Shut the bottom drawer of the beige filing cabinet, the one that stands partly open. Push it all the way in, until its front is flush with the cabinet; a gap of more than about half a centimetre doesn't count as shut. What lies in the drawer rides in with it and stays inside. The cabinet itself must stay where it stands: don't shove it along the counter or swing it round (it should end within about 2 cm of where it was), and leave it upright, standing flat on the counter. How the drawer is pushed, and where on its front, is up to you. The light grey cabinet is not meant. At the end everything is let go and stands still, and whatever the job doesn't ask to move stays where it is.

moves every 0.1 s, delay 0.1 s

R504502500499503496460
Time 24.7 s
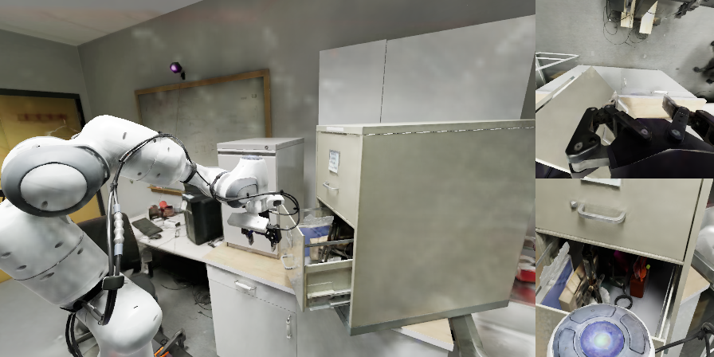C514 R492615438505598517411497545088e408518344

R509505501498506492460
R516509501497512484460
R521513501495517479460
R525516500494520474460
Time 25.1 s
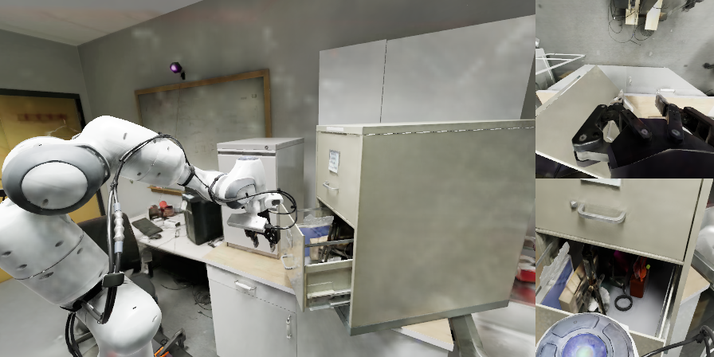C514 R495615439514598515414505551061e407518346

R527518500494522472460
R529518501494523470460
R531519502495524469463
R531518503495524470473
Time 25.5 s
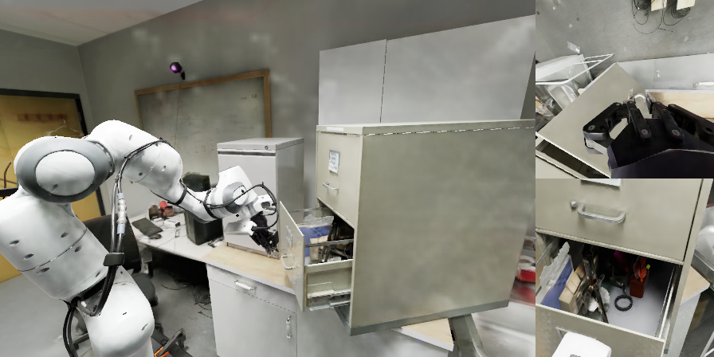C514 R503620438544590500432532566023e405518353

R531517504496523471482
R531514505497521473492
R531510507497520474500
R527507508498517479500
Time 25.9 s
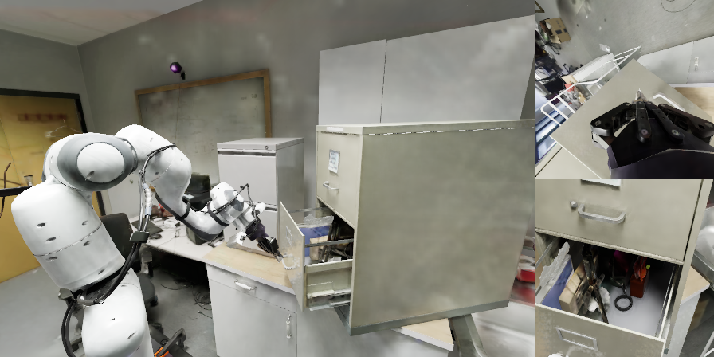C514 R510626438566573483461553575000e409518364

R523505508498513483500
R517502507499508489500
R513500505500505493500
R509497504500503496500
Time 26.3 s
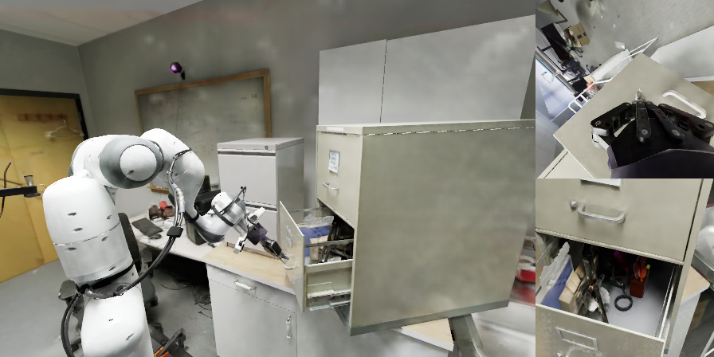C514 R514628439573563473478559578000e418519372

R507495502500502496500
R505495502500501497500
R504496501500501497500
R503497501
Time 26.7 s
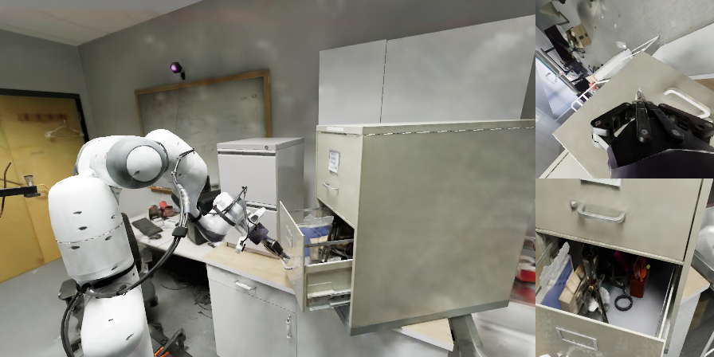C514 R516628439574561472481559578000e419519373

R503499500
hold
hold
hold
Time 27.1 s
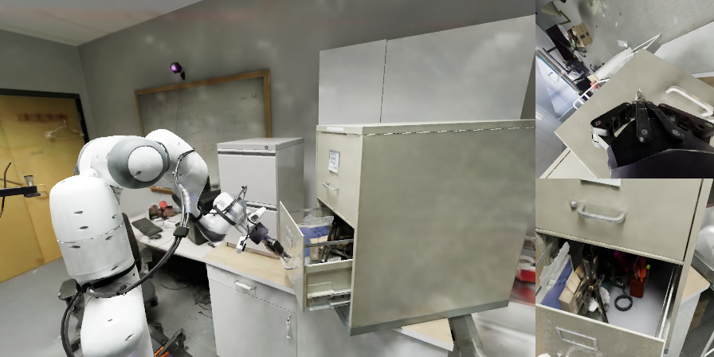C514 R516628439575560471482560578000e420519373

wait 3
R503500501
R506500501
R509500502
R512500502
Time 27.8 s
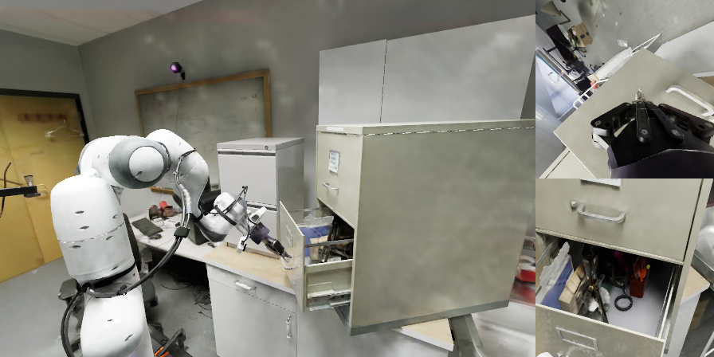C514 R517627440575560472482560578000e420519373

R513501502
R513501502
R515502502
R516502502
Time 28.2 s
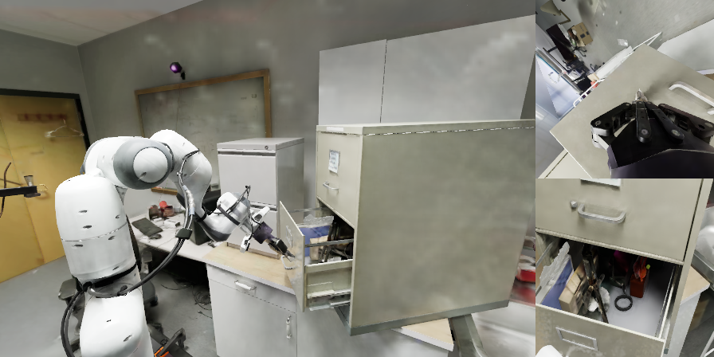C514 R520627440575560471483559579000e422520374

R524501504
R534501505
R547501507
R558501509
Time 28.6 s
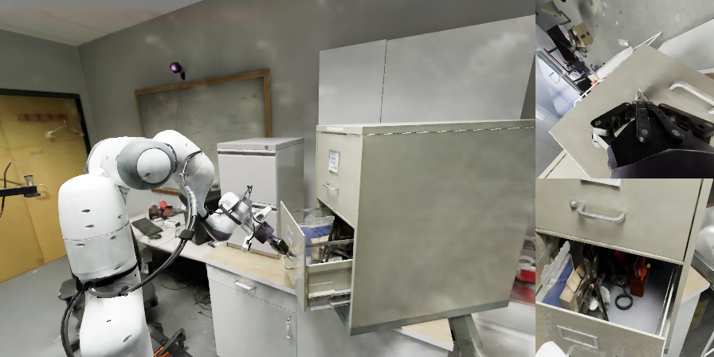C514 R522627441575559471484559579000e424520375

R569501511
R576501512499497501500
R581501513499497501500
R583501513499497502500
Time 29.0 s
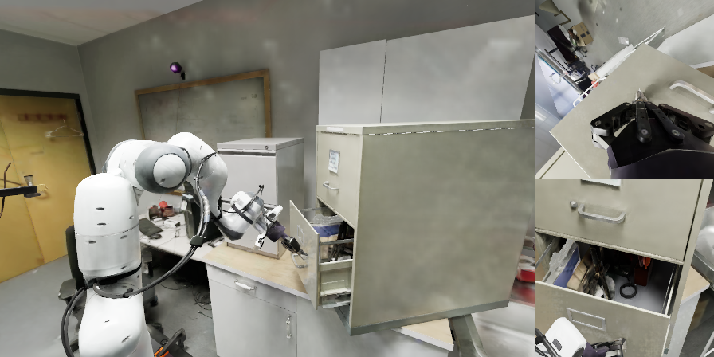C514 R535627443575559470485559579000e432523378

R581501513499497502500
R578501512499497501500
R571501511499496501500
R565502510499496501500
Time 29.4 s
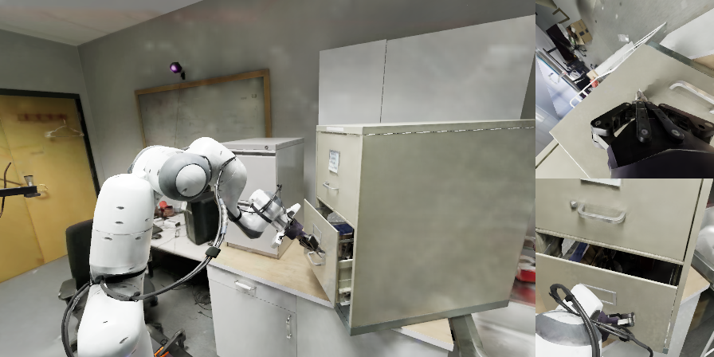C514 R552627445574560470485559579000e442528382

R557502509499496501500
R550502507499496501500
R543502506499496501500
R539502506499496501500
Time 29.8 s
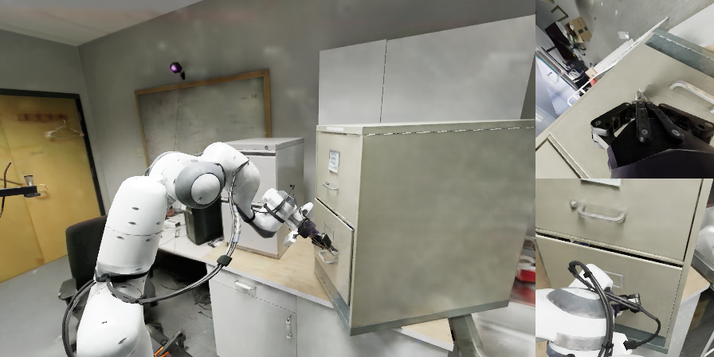C514 R564627447574560470485559579000e449532384

R531502504499496500500
R527502504499496500500
R527502504499496500500
R527502504499496500500
R527502504499496500500
R527502504499496500500
R527502504499496500500
R527502504499496500500
R527502504499496500500
R527502504499496500500
R527502504499496500500
R527502504499496500500
R527502504499496500500
R500500500500500500500
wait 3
R493499499500500500540
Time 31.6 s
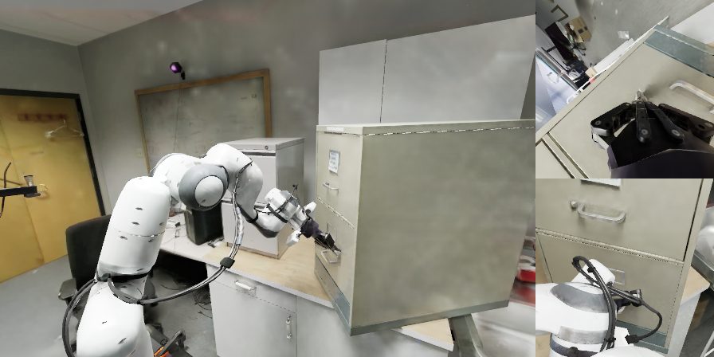C514 R566627447574560470485559579000e451533385

R485497497500500500540
R470494495500500500540
R455490491500500501540
R446487487500500501540
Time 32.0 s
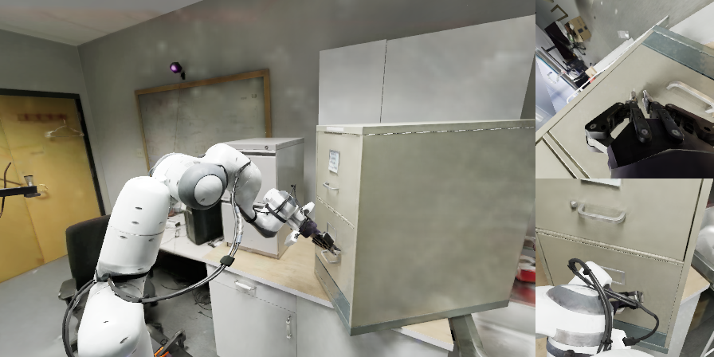C514 R563628449574560470485559579025e449532385

R441485483500501501540
R448486482500501501540
R455489483500501501540
R468493485500501501531
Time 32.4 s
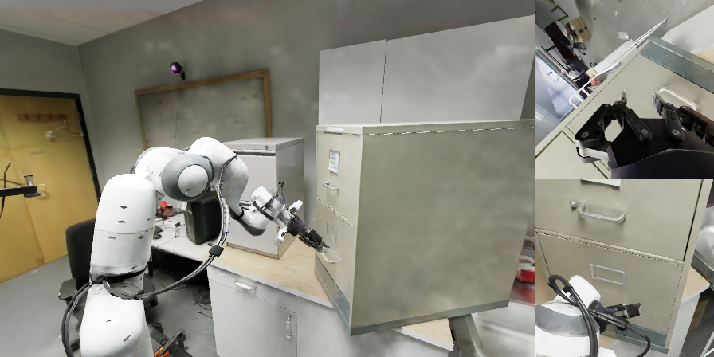C514 R551624448575559471484559579061e442528383

R478496487500502501522
R484498489500502502513
R487499492
R488500493
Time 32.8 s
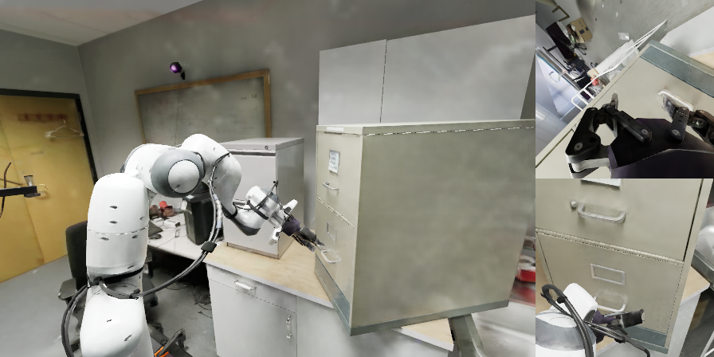C514 R548623446575559471485559579088e438525381

R489499493
R490498494
R493497496
R496498498
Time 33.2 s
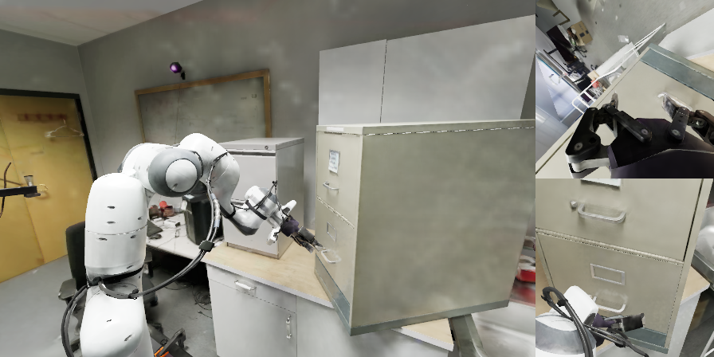C514 R545623444574560470485558580088e437525380

hold
hold
R502501500
R502501501
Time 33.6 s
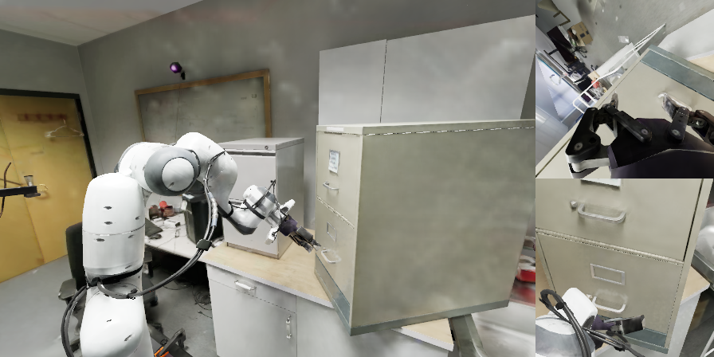C514 R544623444574560470485558580088e435524380

R502501501
R502501501
R502501502
R502501502
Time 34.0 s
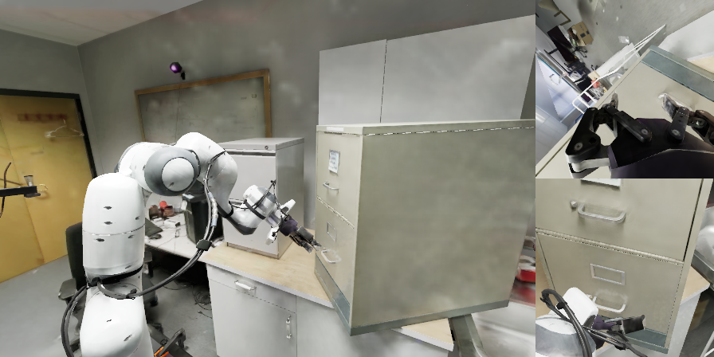C514 R544623444574560469485559580088e435524380

R502501502
R502501502
R502501502
R502501502
R501501502
R501501502
R501501502
R501501502
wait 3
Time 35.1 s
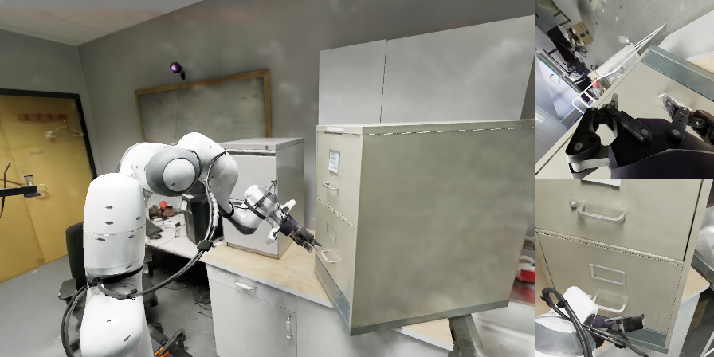C514 R545623444574560470485559580088e436524380

hold
hold
hold
hold
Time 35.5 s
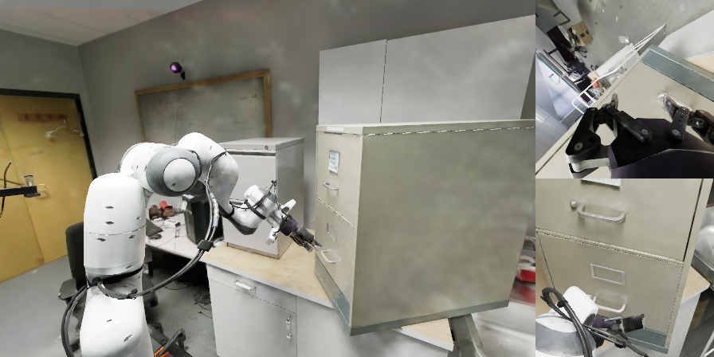C514 R545623444574560470485559580088e436524380

done
